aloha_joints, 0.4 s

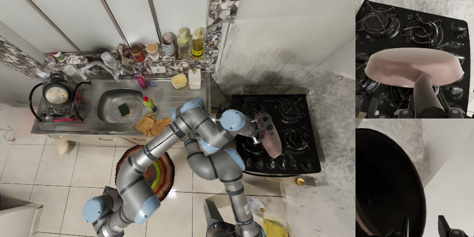R joints -59 -158 -43 -198 32 90, 691 -364 160, 10 -94 34, 55 34 77, 38. L joints -129 -140 -28 -72 71 20, 582 -389 313, 15 -54 -82, -91 -41 10, 30. Camera 349 -131 1118, 26 16 -95, 24 -97 -10
[-2.244, -2.450, -0.497, -1.260, 1.239, 0.350, 0.34, -1.022, -2.765, -0.758, -3.458, 0.551, 1.567, 0.44]

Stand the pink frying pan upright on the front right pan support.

[-2.244, -2.450, -0.497, -1.260, 1.239, 0.350, 0.00, -1.122, -2.716, -0.781, -3.560, 0.487, 1.671, 0.44]
